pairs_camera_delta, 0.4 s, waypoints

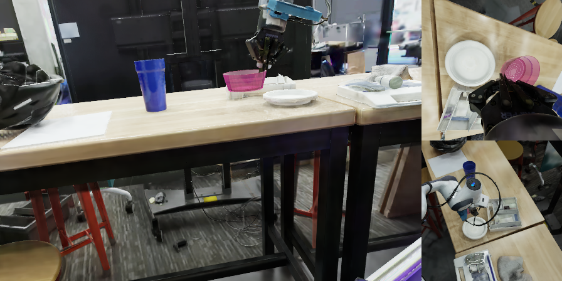R 146 -190 792, -14 96 24, -93 -4 -37, 3. Camera 173, -8 -95 -32

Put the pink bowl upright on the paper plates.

position x=+101 y=-22 z=+16 rotation rx=-1.0 ry=-1.4 rz=+0.8 grip=-3
